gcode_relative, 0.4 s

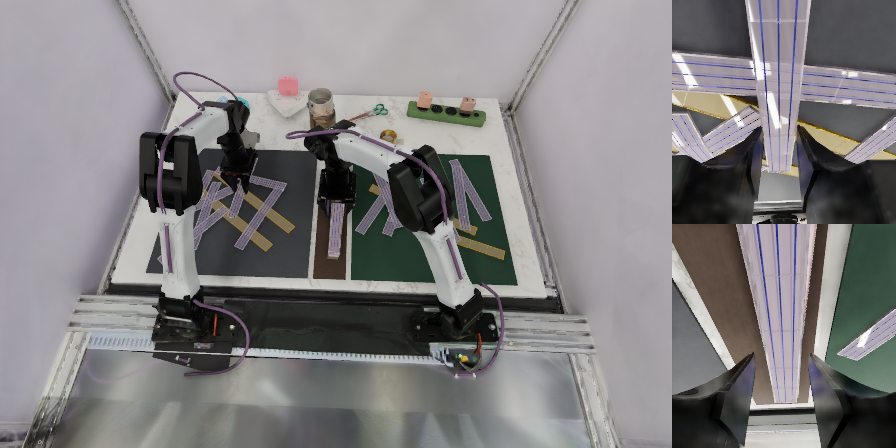R 301 -26 38, -1 -1 -100, -9 -100 1, 44. L 395 250 20, -1 0 -100, -16 -99 0, 27. Camera -199 -35 866, 49 1 -87, 1 -100 -1

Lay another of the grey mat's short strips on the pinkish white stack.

T1 G91 G1 X1.8 Y-12.1 Z29.5 A-0.1 B-0.1 C0.8 S45.6
T2 G91 G1 X0.2 Y0.3 Z23.8 A0.1 B0.0 C0.0 S20.2
